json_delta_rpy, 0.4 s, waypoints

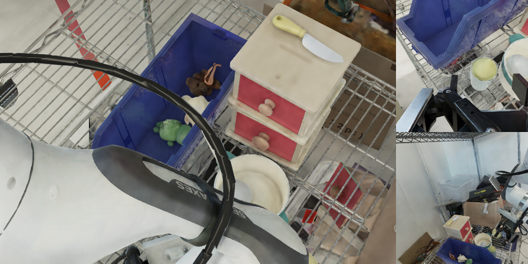R 551 -67 116, 42 63 -65, 85 -52 4, 70. Camera 357 -240 917, 35 31 -88, 66 -75 0

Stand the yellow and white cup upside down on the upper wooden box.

{"arm": {"position": {"x": 8.8, "y": -2.6, "z": 5.0}, "rotation": {"roll": 3.4, "pitch": 0.6, "yaw": -5.0}}}
